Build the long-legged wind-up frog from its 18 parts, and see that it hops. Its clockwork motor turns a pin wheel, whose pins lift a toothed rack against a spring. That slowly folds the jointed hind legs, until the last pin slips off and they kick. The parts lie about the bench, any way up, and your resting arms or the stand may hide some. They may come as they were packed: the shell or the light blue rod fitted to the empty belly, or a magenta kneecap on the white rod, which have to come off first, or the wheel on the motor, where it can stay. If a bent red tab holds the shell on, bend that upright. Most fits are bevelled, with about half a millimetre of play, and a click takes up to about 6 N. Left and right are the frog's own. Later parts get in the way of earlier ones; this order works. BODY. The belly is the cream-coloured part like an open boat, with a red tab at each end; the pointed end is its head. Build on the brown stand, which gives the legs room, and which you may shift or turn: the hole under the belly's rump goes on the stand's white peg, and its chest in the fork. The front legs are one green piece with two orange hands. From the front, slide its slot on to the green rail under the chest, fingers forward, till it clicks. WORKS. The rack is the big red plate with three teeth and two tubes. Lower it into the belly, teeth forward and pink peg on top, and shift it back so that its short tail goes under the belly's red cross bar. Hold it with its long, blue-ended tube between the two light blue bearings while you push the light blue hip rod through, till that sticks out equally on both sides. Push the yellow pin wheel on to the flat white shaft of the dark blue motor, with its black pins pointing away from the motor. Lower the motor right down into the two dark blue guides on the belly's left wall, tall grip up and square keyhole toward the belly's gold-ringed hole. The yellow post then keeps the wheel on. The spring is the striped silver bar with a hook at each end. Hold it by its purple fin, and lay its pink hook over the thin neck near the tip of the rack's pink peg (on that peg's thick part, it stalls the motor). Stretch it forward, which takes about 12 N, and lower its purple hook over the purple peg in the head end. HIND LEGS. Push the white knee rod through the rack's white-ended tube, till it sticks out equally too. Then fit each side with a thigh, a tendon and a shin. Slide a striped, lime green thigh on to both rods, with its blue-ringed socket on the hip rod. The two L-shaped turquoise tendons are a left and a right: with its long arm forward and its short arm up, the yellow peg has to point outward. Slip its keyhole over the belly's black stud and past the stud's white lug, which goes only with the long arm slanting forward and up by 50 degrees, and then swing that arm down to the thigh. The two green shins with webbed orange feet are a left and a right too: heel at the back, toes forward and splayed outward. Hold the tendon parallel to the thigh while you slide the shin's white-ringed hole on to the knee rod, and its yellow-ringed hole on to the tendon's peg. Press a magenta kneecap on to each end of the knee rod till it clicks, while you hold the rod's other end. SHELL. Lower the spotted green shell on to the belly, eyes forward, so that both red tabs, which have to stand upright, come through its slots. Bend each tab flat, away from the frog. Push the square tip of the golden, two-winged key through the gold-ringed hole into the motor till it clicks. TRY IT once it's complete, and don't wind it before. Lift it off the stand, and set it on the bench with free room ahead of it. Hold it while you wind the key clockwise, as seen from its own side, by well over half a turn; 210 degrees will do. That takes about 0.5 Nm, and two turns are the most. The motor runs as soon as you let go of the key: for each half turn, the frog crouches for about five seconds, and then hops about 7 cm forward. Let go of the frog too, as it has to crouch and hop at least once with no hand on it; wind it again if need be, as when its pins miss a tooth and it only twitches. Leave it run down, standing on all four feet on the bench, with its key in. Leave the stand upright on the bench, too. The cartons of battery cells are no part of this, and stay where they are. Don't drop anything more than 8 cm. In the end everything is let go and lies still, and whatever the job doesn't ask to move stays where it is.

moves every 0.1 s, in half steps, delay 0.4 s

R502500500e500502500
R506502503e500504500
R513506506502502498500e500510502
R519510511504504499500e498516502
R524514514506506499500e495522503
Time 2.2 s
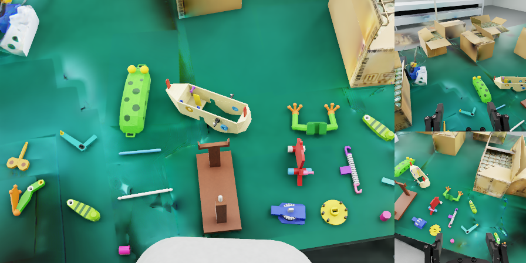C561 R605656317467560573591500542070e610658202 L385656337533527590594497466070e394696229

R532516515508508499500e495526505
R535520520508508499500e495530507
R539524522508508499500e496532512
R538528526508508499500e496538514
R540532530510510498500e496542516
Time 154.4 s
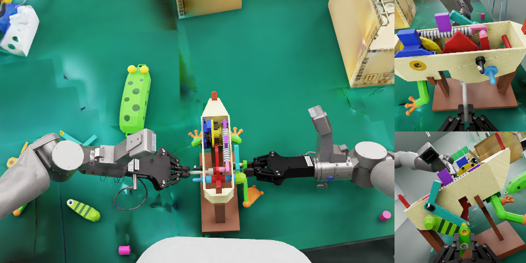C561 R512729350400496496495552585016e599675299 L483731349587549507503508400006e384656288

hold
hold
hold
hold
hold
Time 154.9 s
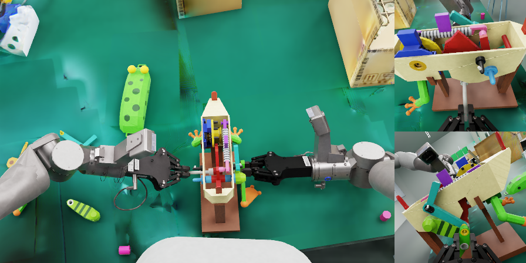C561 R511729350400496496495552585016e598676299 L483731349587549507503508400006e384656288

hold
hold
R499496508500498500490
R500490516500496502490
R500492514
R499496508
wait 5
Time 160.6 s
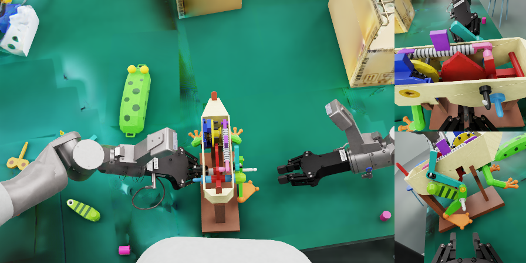C561 R536734346410542489510544589029e613657292 L493731350587549507503508400006e387657292

R583508472514482437500
R583510472514482437500
R581508472514482437500
R582510470514482437500
R582512468512482437500
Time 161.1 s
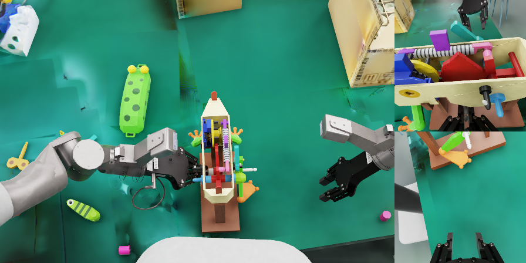C561 R559739338452587486516525595038e621644283 L493731350587549507503508400006e387657292

R582512466512482437500
R580512466511482439500
R542508476506488464500
R508504489500496490500e499508504
Re503512496
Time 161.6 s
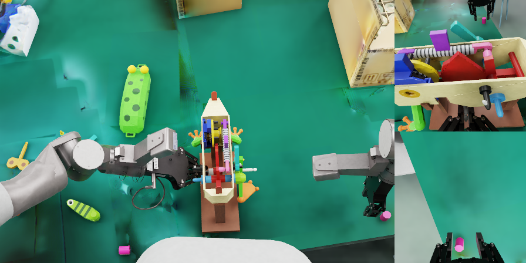C561 R580742332505600493511506599038e622639281 L493731350587549507503508400006e387657292

hold
hold
hold
hold
hold
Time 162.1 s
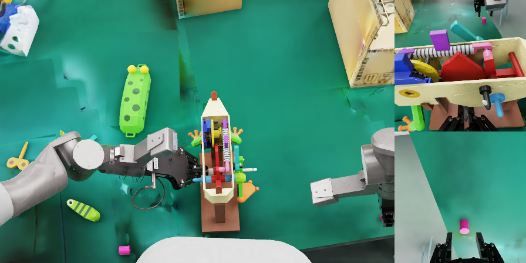C561 R587743328526597497505501600038e621638283 L493731350587549507503508400006e387657292

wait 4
R506514499500498500495
R512528500500496500495
R512534498
R511532496
R507528495498498500494e503524496
R505524497498498500494e503524496
R501516494
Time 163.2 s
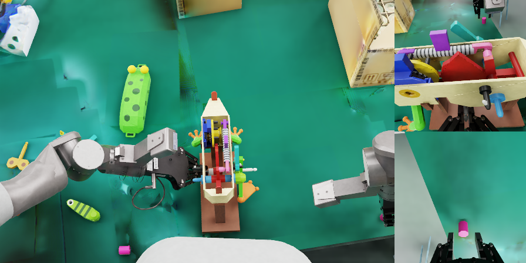C561 R590747329526596499504500600034e621640283 L493731350587549507503508400006e387657292

R501506496
R498502502500500502479
R498500502500500502479
R498500502500500500489
R498500500500500500492
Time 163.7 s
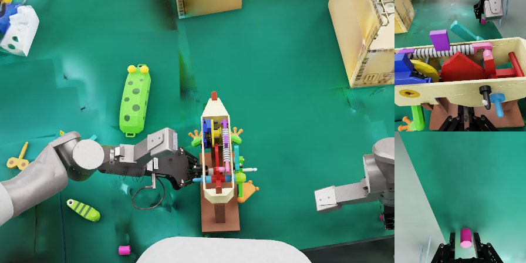C561 R591752328527596497504502600028e621643283 L493731350587549507503508400006e387657292

R498500500500500500492
R500500500500500500492
hold
hold
hold
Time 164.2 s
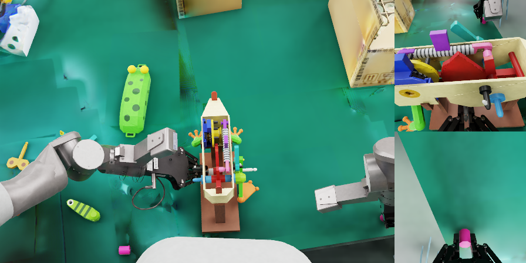C561 R591752328526596497504502600016e622643281 L493731350587549507503508400006e387657292

hold
R498472500
R496442501502498502490
R463440519506496527490
R431454528508492550490
R417468540513492563490
R409478539512492569490
R411484539510494568490
R413488537510492568490
R413490537510492568490
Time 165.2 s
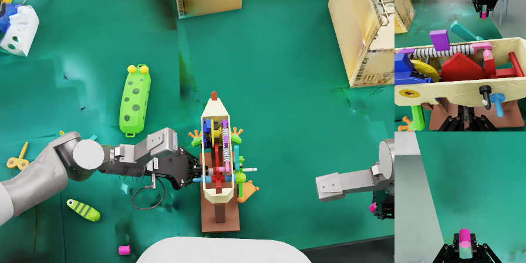C561 R580741331502600501498499600016e625642274 L493731350587549507503508400006e387657292

R416492534508492566490
R412492533508490566490
R412496533508490566490
R410498533508490566490
R410502531506488566490
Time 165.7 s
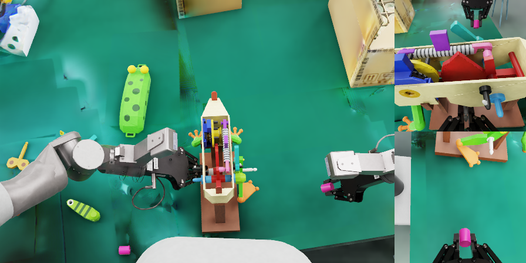C561 R551735342435575508494485599016e624647275 L493731350587549507503508400006e387657292

R421508516504492541490
R431516503502496516490
R462504500501498508490
R488502500
R502502502
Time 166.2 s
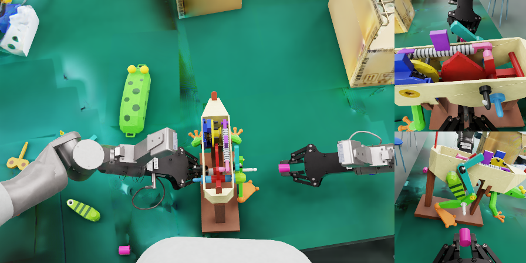C561 R528732350404529505497475597016e614657291 L493731350587549507503508400006e387657292

hold
hold
R491502503498500500490
R481504505
R486502502
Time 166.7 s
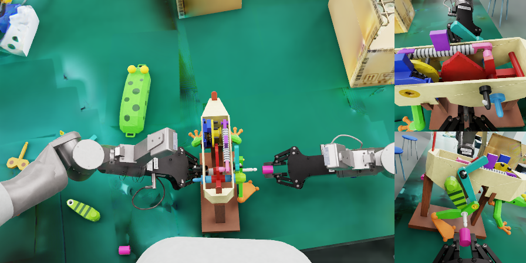C561 R524732350403525504498474597016e610662294 L493731350587549507503508400006e387657292

R496502501
hold
hold
hold
hold
R496500499498500500490
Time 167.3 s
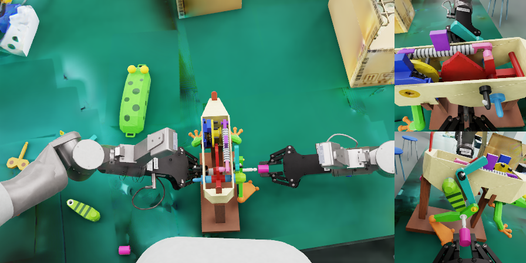C561 R521732351403525504498475597016e609662295 L493731350587549507503508400006e387657292

R494500499496498499490
R492500499
R494500501500498502490
R494498501
R494500501
R494500501
R492500499
R492498499e501510494
